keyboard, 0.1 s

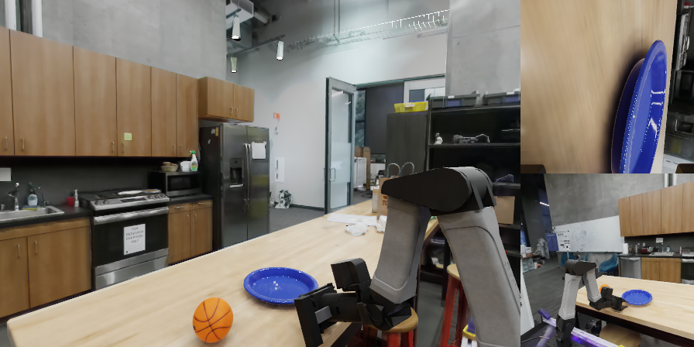R 146 384 693, -56 43 71, -26 -90 34, 29. Camera 406, 0 7 100, 100 -2 0

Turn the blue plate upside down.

> a1 f2 w1 x1
